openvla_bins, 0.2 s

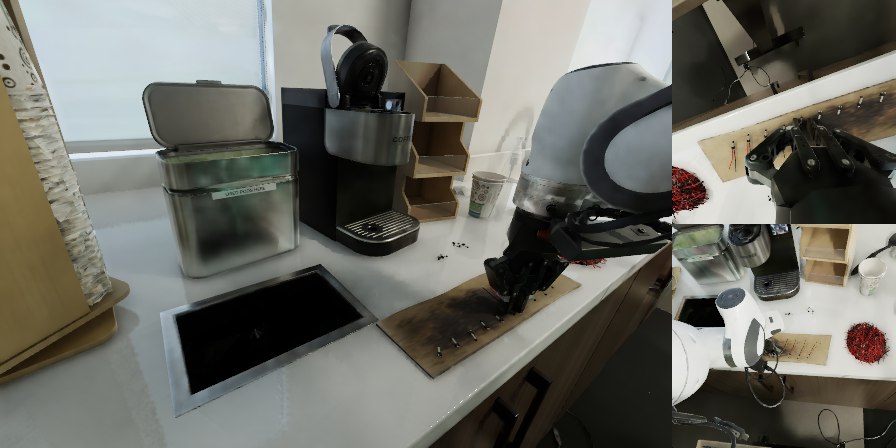R 289 132 485, -4 91 42, -98 5 -21, 23. Camera 331, 4 -91 -42

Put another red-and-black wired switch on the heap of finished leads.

128 128 128 128 128 128 0
